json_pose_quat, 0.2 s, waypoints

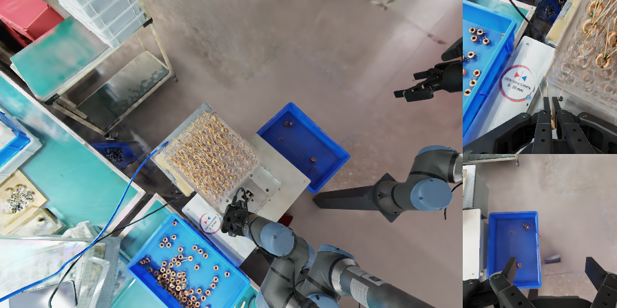R 376 -348 438, 45 -1 -89, 1 -100 2, 88. L 426 325 178, 42 22 -88, 54 -84 4, 6. Camera 449 301 1020, 17 -16 -97, -64 -77 1
{"right": {"position": [0.376, -0.348, 0.438], "rotation": [0.010, 0.973, 0.008, 0.232], "gripper": 0.088}, "left": {"position": [0.426, 0.325, 0.178], "rotation": [0.048, -0.929, -0.278, -0.240], "gripper": 0.006}}

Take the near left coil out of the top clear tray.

{"left": {"position": [0.418, 0.324, 0.109], "rotation": [0.064, -0.915, -0.353, -0.188], "gripper": 0.000}}
